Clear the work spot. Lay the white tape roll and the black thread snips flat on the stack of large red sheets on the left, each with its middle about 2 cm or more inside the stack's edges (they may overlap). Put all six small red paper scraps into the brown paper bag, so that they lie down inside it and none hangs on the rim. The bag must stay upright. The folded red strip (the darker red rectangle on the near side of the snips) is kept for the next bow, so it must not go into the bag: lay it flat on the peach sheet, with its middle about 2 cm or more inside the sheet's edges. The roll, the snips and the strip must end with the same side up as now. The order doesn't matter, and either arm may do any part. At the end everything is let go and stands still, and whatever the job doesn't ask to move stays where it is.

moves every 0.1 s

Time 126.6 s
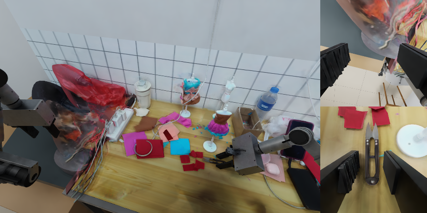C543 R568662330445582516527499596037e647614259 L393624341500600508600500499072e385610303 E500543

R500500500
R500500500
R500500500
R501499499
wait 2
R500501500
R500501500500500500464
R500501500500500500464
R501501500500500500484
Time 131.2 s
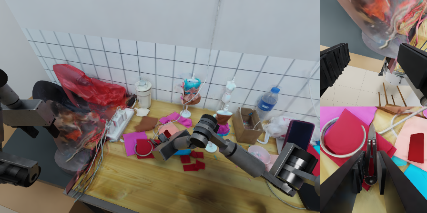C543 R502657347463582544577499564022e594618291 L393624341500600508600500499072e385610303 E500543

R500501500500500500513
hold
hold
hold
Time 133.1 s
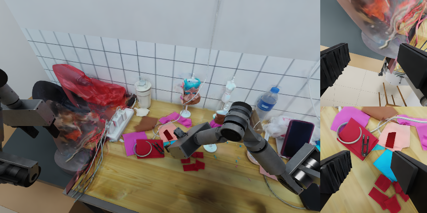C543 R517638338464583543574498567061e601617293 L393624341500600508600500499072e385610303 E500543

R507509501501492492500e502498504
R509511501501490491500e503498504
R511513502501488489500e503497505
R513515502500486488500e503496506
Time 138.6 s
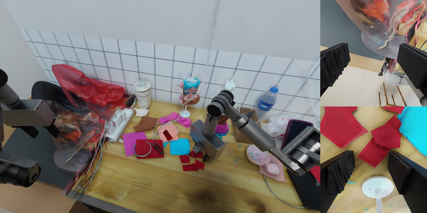C543 R551663340505600504450499586051e605610303 L393624341500600508600500499072e385610303 E500543

R500500500500500500495
R500500500500501500494
R500501500500501500495
R500501500500500500494
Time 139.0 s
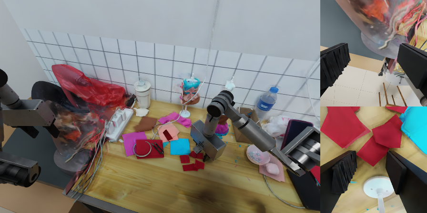C543 R552663339506600504450500587044e605610302 L393624341500600508600500499072e385610303 E500543

R500500501500500500495
R499501501500500500494
R499501500500500500495
R500501499500500500494
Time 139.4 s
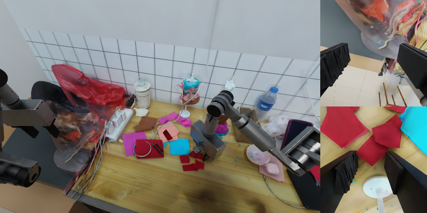C543 R552663339506600504450500586040e605610303 L393624341500600508600500499072e385610303 E500543

R500500500500500500495
R500501501500500500495
R500490497500500500507
R501479493
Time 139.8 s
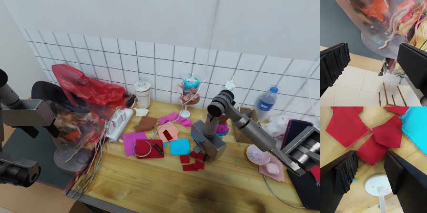C543 R552661338506600504450500587040e605610302 L393624341500600508600500499072e385610303 E500543

R506472479
R511467466e502507491
R516467461e503509489
R518469459
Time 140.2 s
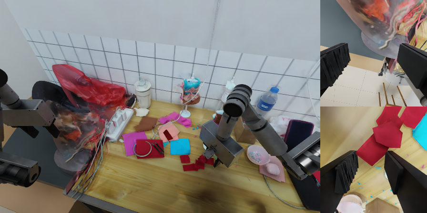C543 R558646323506600504450499587040e606612300 L393624341500600508600500499072e385610303 E500543

R517474466
R516478472
R512484480
R507490488
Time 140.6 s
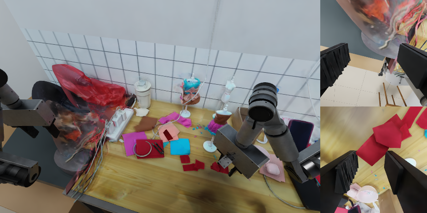C543 R564638312506600504450500587040e607613299 L393624341500600508600500499072e385610303 E500543

R503495494
Re504498503
Re504498504
hold
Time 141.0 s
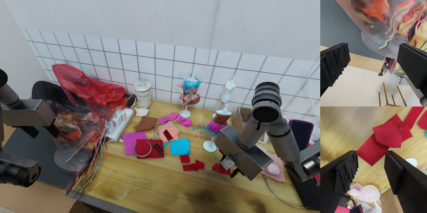C543 R565637310506600504450499587040e608612299 L393624341500600508600500499072e385610303 E500543

hold
hold
R516501511499509501500e516499500
R553500535498529502500e549494497
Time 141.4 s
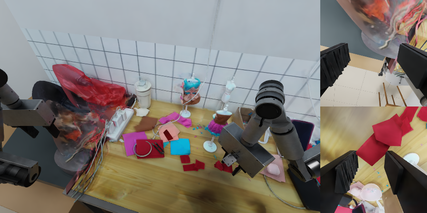C543 R571637315505600503461500592040e613612299 L393624341500600508600500499072e385610303 E500543

R584496550499541501500e569486493
R574493538501533500500e556485492
R534496514501514500500e525493496
R506499502
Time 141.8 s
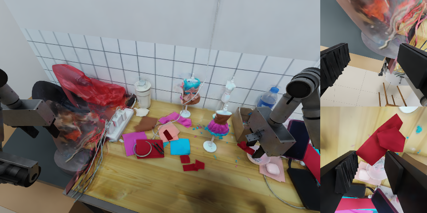C543 R594635327505600501497499600040e631608296 L393624341500600508600500499072e385610303 E500543

hold
hold
hold
R501499507500503500500e499499502
R504495525502511501500e495496508
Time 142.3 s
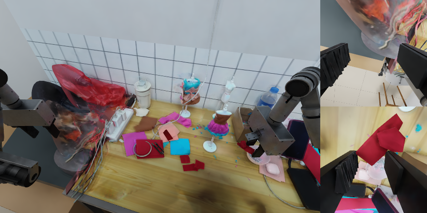C543 R594635328505600501499499600040e631607296 L393624341500600508600500499072e385610303 E500543

R508491545504521503500e491493513
R514489558504528504500e488489518
R520488561502531504500e486486522
R524490556500531503500e484484523
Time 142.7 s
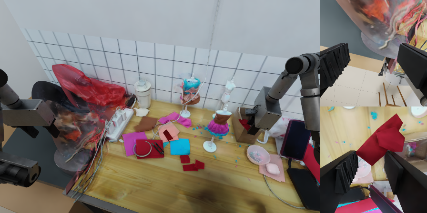C543 R603630354501600505544495590040e626602304 L393624341500600508600500499072e385610303 E500543

R526493546498528502500e485484521
R523497534497523502500e487485518
R517500523497517501500e490488513
R509501512498509501500e494492508
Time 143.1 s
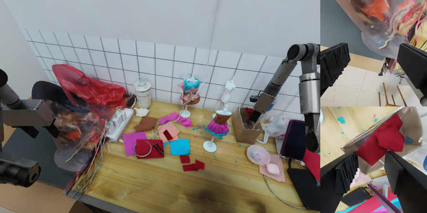C543 R612629367500600501569499572040e621597311 L393624341500600508600500499072e385610303 E500543

R502500504e498497503
hold
hold
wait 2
R500515502e499505496
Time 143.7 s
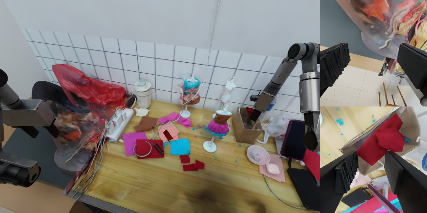C543 R612630368500600501570499571040e620597311 L393624341500600508600500499072e385610303 E500543

R499548506e497518486
R499572504e496525478
R500560497e497520481
R500526496e499508492
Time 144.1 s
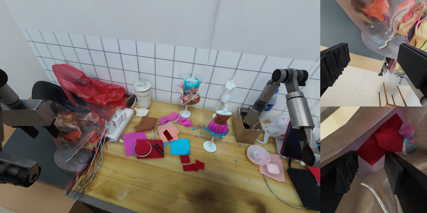C543 R612653369500600500570500571040e619605304 L393624341500600508600500499072e385610303 E500543

R499505498
hold
hold
hold
R500501501499501499514
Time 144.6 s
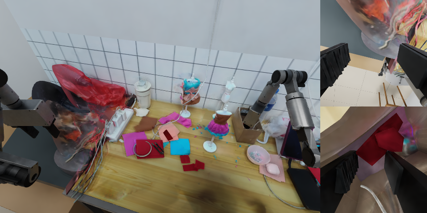C543 R612654369500600500571500571045e619604304 L393624341500600508600500499072e385610303 E500543

R500501501499501499510
R499476500
R500451500
R500445498
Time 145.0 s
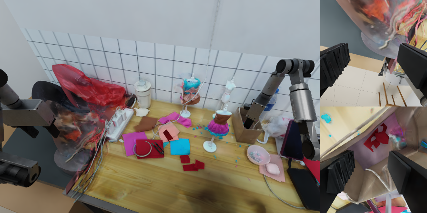C543 R612641368500600499571500571051e619601308 L393624341500600508600500499072e385610303 E500543

R498446493
R496455478
R495464464
R498483478
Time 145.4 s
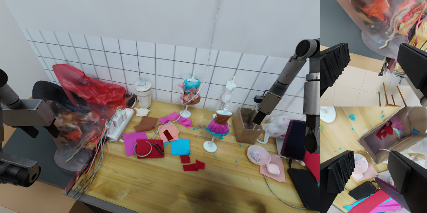C543 R610623358500600500571500571051e621598310 L393624341500600508600500499072e385610303 E500543

R500497497
hold
hold
R497502499500496500500e501502498
R490507492502483499500e503508492
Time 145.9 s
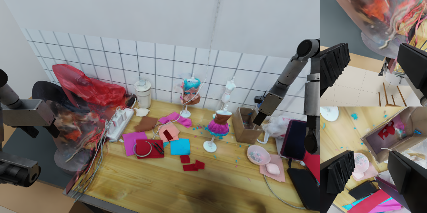C543 R609623357500600501565499576051e621599309 L393624341500600508600500499072e385610303 E500543

R482513481503468497500e506515485
R475519469502456497500e509519480
R469524456500448497500e511521475
R467527444498443497500e512521473
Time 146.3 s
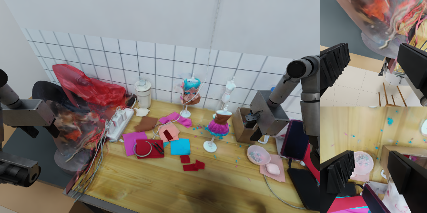C543 R596631341502600505499495600051e625606300 L393624341500600508600500499072e385610303 E500543

R471528435496443498500e513519472
R477525434494450499500e512516474
R485519444494461499500e509511479
R492512465496476500500e505507487
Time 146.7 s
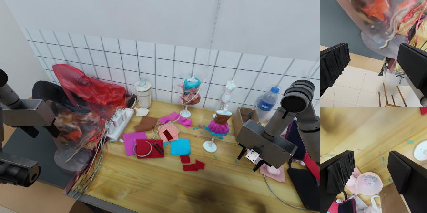C543 R587641316502600499435502576051e629612291 L393624341500600508600500499072e385610303 E500543

R498505487499492500500e503503494
R500501498
hold
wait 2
R493502503499498501500e496500502
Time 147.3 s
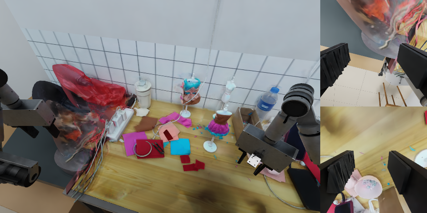C543 R586641314502600499432503573051e629613290 L393624341500600508600500499072e385610303 E500543

R475508510498491503500e485502507
R453515517498483505500e472502513
R436520521498476506500e460501517
R428523522499472504500e452498520
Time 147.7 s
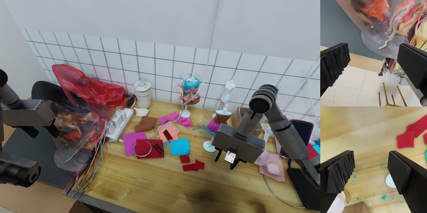C543 R564649323495600495413498549051e616613296 L393624341500600508600500499072e385610303 E500543

R426525521501470502500e449494520
R432524519503470500500e451491517
R443521517504473498500e456489514
R458516513504479497500e466490510
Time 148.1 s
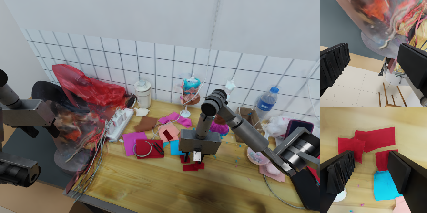C543 R537659331498600498400498508051e597610302 L393624341500600508600500499072e385610303 E500543

R477510508503488497500e480494505
R492503503502496499500e493498502
hold
hold
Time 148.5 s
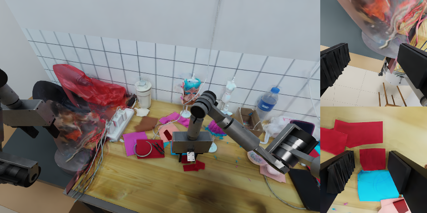C543 R533661333500600500400500501051e593609304 L393624341500600508600500499072e385610303 E500543

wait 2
R499501500
R499502500
R499502500
R499502500
R499503500e495505492
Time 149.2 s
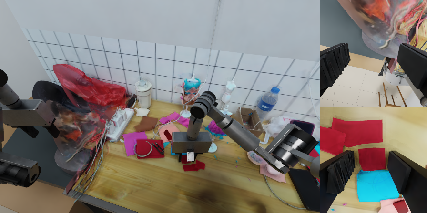C543 R533661333500600501400500501051e593609303 L393624341500600508600500499072e385610303 E500543

R499503501e494506491
R498503499
hold
R500502500
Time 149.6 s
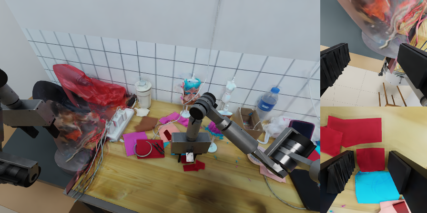C543 R532662333500600501400500501051e591610301 L393624341500600508600500499072e385610303 E500543

R500502500
R500502500
R500502500e495505492
R500502500e494505491
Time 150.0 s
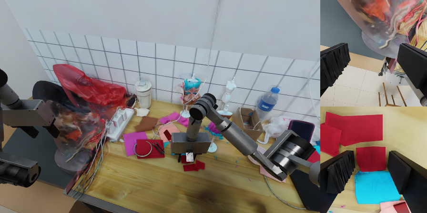C543 R532663334500600501400500501051e590611300 L393624341500600508600500499072e385610303 E500543

R499503499
R500503500
R500503499
R500500500
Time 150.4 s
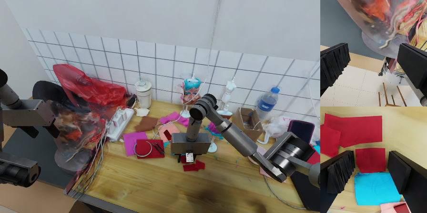C543 R532663333500600501400500501051e590612299 L393624341500600508600500499072e385610303 E500543

R500500500
R500500500
R500499500
hold
R500501500
R500502500
R500501500500500500495
R500501499500500500495
R500501500500500500494
R500500500500500500494
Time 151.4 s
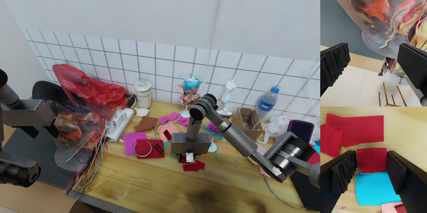C543 R533664334500600501400500501044e590612299 L393624341500600508600500499072e385610303 E500543

R500501500500500500494
R500501500500500500494
R500500499500500500494
R500501499500500500494
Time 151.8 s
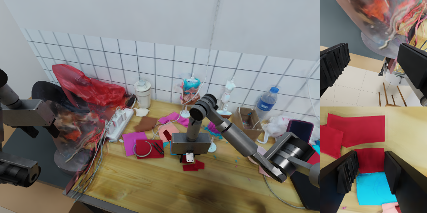C543 R533663334500600501400500501037e590612299 L393624341500600508600500499072e385610303 E500543

R500501500500500500494
R500500500500500500494
R500501500500500500495
R500501500500500500495
R503490499500500500507
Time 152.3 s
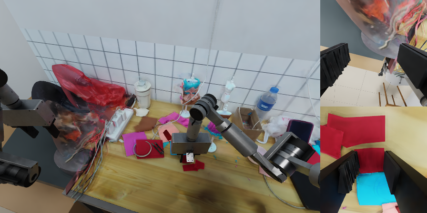C543 R533664334500600501400500501036e590612299 L393624341500600508600500499072e385610303 E500543

R507480498
R522472495
R536466492e519503499
R543468491e522504498
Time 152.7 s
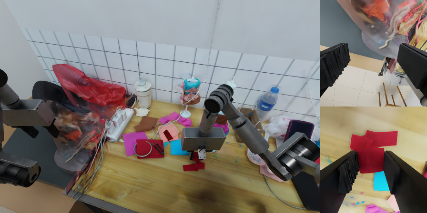C543 R544650330500600501400500501036e596612300 L393624341500600508600500499072e385610303 E500543

R544470490
R545469490
R545469490
R525483495
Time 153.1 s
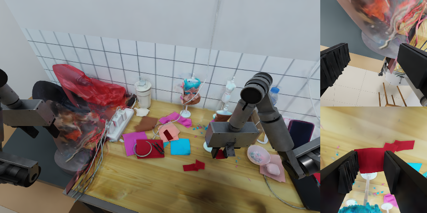C543 R562638325500600501400500501036e606611300 L393624341500600508600500499072e385610303 E500543

R505497501
hold
hold
R519500502498507501500e515500498
R559497505495523502500e549498492
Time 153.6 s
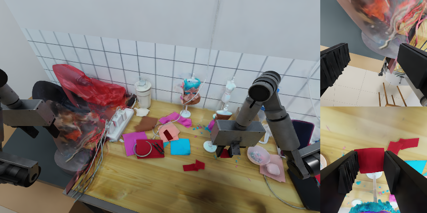C543 R569637326498600499401498511036e612611300 L393624341500600508600500499072e385610303 E500543

R587492506495533501500e571492486
R572491503498526500500e558490486
R532496500499511500500e525495492
R506499500
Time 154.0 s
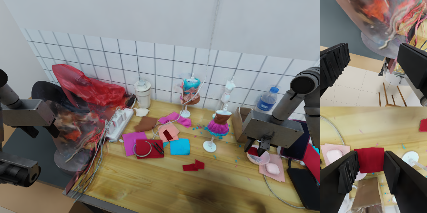C543 R592634326497600496408499540036e631608295 L393624341500600508600500499072e385610303 E500543

hold
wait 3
R501500507501505499500e499499502
R503497524502517500500e496496508
R508494544502531500500e493491515
